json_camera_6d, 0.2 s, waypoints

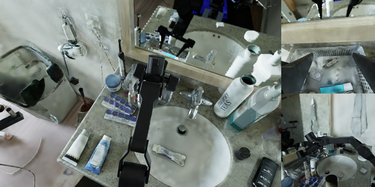R 77 -90 808, 20 -34 92, 93 36 -7, 86. Camera 755, 0 -52 -86
{"arm": {"position": [0.077, -0.090, 0.808], "rotation": [0.309, -0.869, -0.387, 0.930, 0.361, -0.069], "gripper": 0.086}}

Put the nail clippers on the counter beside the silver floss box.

{"arm": {"position": [0.067, -0.087, 0.841], "rotation": [0.432, -0.828, -0.357, 0.896, 0.438, 0.067], "gripper": 0.086}}
